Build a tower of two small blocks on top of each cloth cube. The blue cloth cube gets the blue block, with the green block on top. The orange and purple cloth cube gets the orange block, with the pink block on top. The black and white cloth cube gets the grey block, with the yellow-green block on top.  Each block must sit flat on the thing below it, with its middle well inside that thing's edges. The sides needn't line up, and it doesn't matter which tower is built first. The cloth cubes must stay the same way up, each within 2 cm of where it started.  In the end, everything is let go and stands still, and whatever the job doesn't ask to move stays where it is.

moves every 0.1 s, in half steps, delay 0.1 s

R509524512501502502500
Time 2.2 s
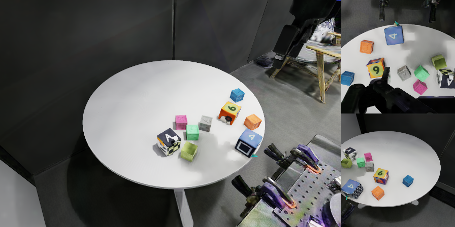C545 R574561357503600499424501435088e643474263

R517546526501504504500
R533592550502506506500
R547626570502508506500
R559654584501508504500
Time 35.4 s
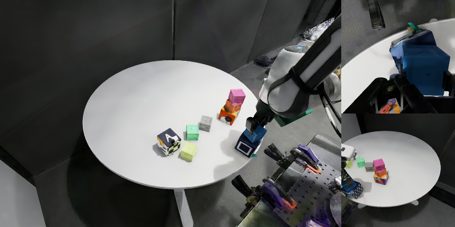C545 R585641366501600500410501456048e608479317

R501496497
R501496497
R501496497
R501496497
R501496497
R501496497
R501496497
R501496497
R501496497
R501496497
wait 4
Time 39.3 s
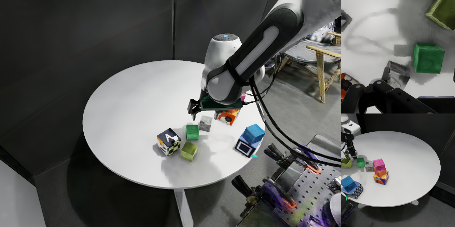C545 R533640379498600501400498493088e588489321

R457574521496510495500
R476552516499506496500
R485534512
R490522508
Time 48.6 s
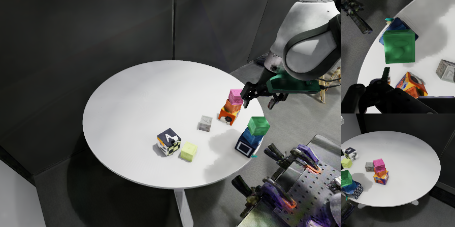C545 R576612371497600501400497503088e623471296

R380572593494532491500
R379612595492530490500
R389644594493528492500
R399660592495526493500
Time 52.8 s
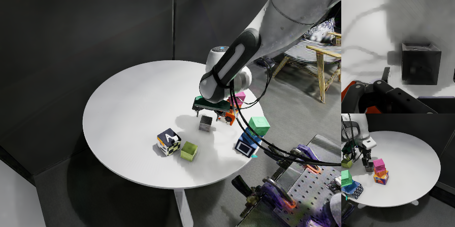C545 R543658397501600498405501530088e583504334

R497534503
R494520507
R493512509
R493510509503502503460
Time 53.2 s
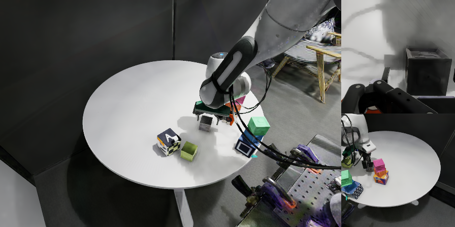C545 R544662396501600498405502530088e582507335

R493510509503502503460
R494510507503502503460
R493508505501502502460
R494506502501502502460
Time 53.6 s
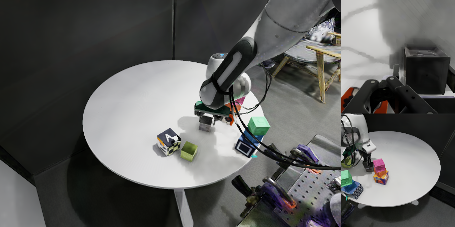C545 R543662396501600500405501530060e581507336

R496502501501500502460
R496478500500498500460
R493454498500496500460
R469414482500480500460
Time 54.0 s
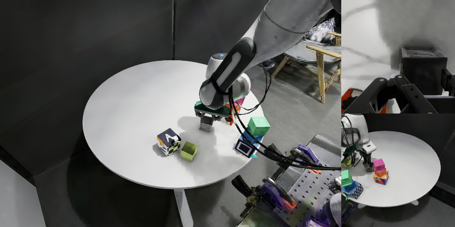C545 R543662397500600500405500531048e581507335

R449376462500466500490
R420358433499444498490
R404354409499428496490
R396370390498416494490
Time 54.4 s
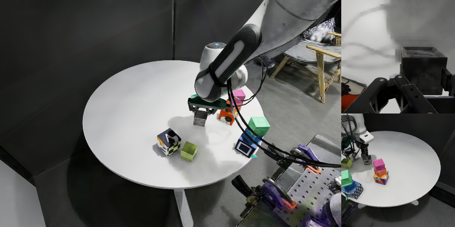C545 R531649394498600501401497515048e582501330

R395388387498410494490
R399414392500410494490
R403434403502412493490
R415464422502420493490
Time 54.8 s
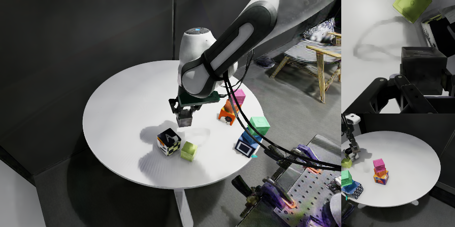C545 R511634378497600500404497473048e583494321

R425486435502428493490
R449518458502446493490
R467546476502460493490
R487554494501474491490
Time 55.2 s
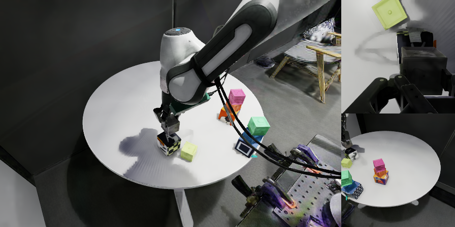C545 R498632366497600499417497445048e580494319

R497550503503482492490
R499534509504488494490
R499520509505490496490
R499510509506490498490
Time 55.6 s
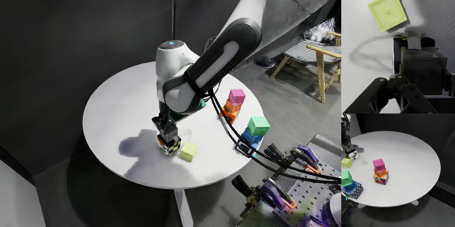C545 R497640365499600498420498440048e576499321

R501504508506492498490
R503500507506492498490
R503498507505492496490
R503496507505492496490
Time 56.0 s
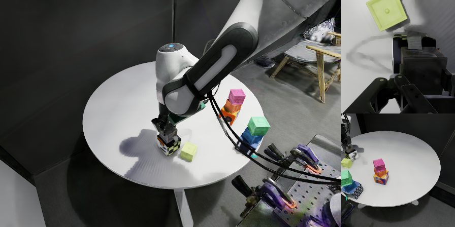C545 R497641365499600498420498439048e575500322

R503496507505492496490
R505496507503492497490
R504496505503494497490
R506498504
R505498502
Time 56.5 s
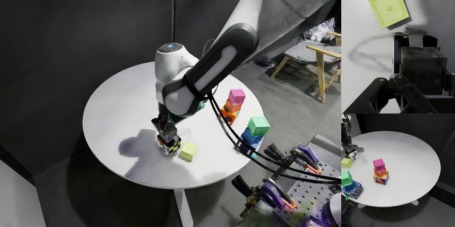C545 R497641366499600499422499437048e575500321

R504498500
R504498499
R504498499
hold
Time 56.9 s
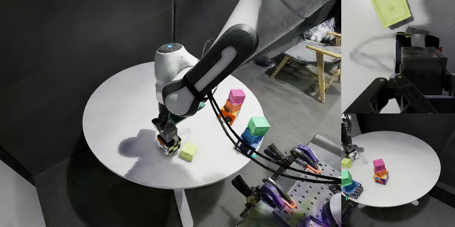C545 R497641366500600500423500437048e575500321

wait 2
R499504498
R497510499
R497512499
R497514499
R496512500500500500540
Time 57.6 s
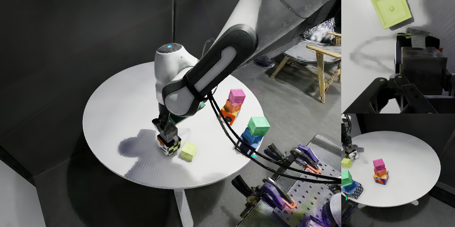C545 R497642366500600500423500437048e575500321

R496510501500500500540
R494508502501500502540
R494506502501500502532
R496482501501500502522
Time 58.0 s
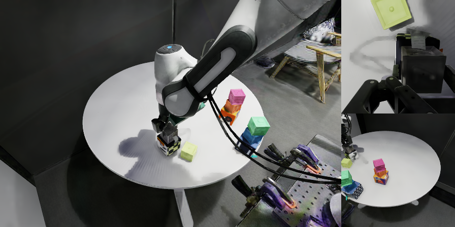C545 R497642366501600500423500437071e575501321

R498458501501500502513
R507422497500496500500
R518392491500492500500
R543402479500480500500
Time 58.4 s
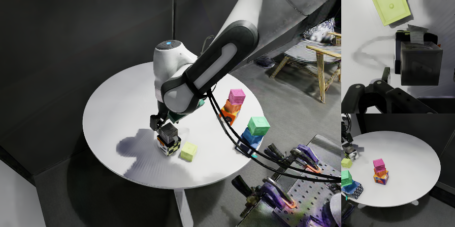C545 R496638367500600500423500436088e576499320

R568424465498472501500
R605484445497458499500
R631532435497446499500
R623572441498450501500
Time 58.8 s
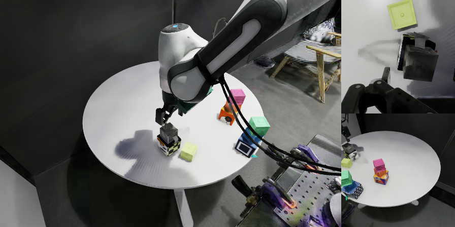C545 R503629364501600500434501424088e582491317

R604592448500458504500
R569590462500472504500
R541584473500482504500
R517568483500490504500
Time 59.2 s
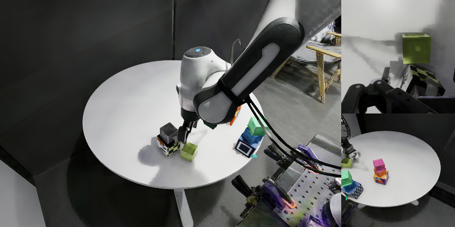C545 R518642358503600500451501413088e584491319

R505554491500494506500
R501534497500496506500
R500516500
R499504503
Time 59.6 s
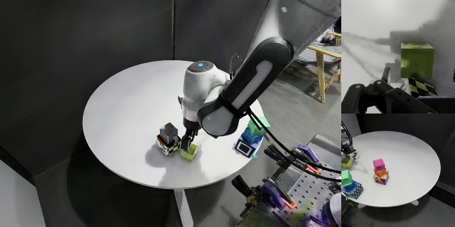C545 R520650356502600499454500411088e581495321

R497500503
R497500503
R497500503
hold
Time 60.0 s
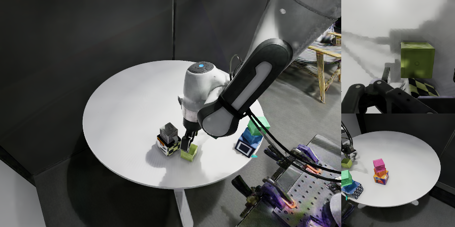C545 R520650356501600499455500411088e581495322

hold
R502502495
R502500493
R502500493
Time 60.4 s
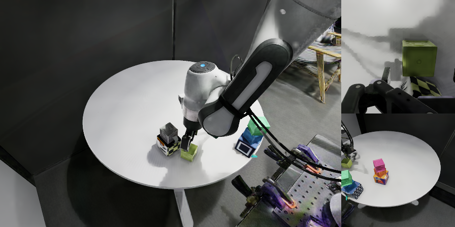C545 R519650357500600500455500411088e581495322

R501498497
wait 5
R493516505
R485534510
R481556512
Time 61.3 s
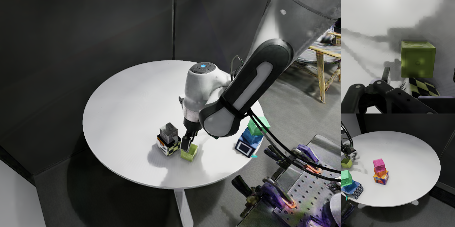C545 R520651356500600499455499411088e581496323

R478572515
R492572507
R506566500
R506546500
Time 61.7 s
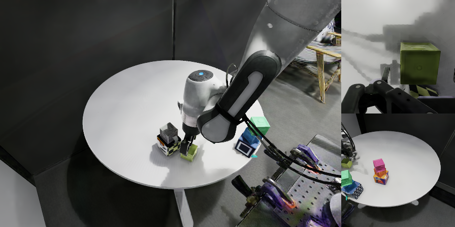C545 R519658356499600498455498411088e578500325

R501528504
R498514505
R495508509
R495504509504502499460
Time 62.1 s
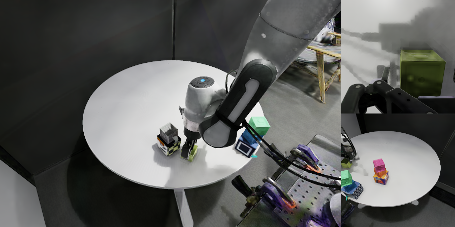C545 R520662355499600498455498411088e577503327

R495504509503502497460
R494504507503502497460
R495504504501502497460
R498504501501504497460
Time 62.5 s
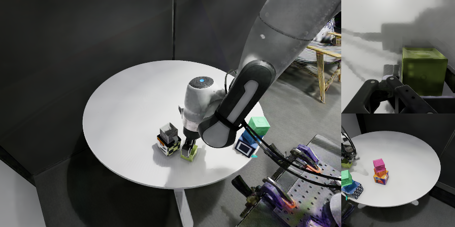C545 R520662356499600500455499410060e576503326

R502502499499504498460
R508488493499502498460
R515474483499502498460
R515448483499502498460
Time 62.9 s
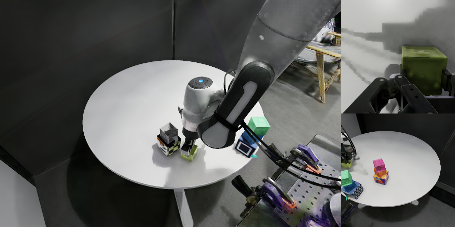C545 R519662356500600500455500411048e576503325

R516424485
R516378487
R518340486
R519310484
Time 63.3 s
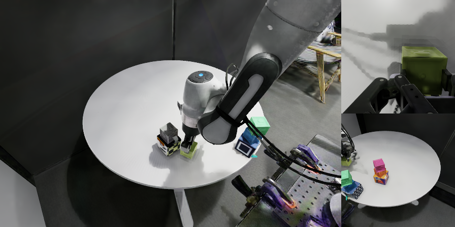C545 R518654357500600501455501411048e579498322

R525296482
R513314489
R500338494
R464388512
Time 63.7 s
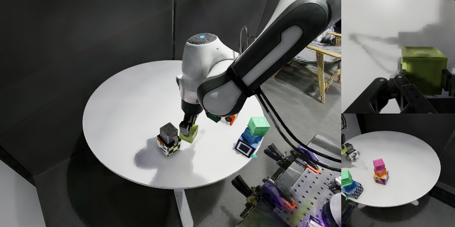C545 R516628358500600502453502412048e590485314

R429430528494496500490
R411482537494496500490
R404522540491496499490
R420552532491498499490
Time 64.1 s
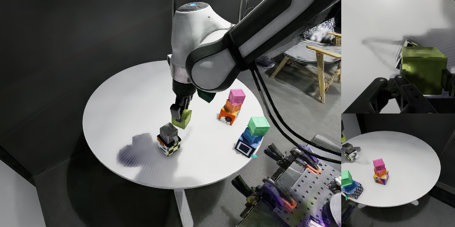C545 R507615362499600503453503412048e592483311

R435568526492498497490
R457562517495498498490
R474548510
R486528508
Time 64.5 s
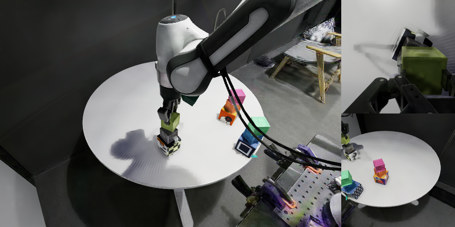C545 R499624365500600500453500412048e584490318

R492514507
R494506507
R496506506
R495504504
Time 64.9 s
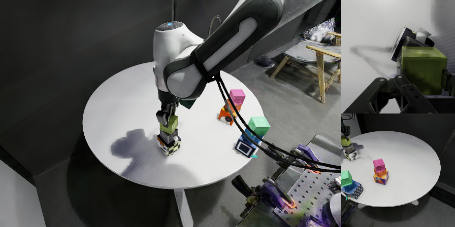C545 R498628366501600500454500411048e582493319

R497502503
R497500503
R497498503
R497498503
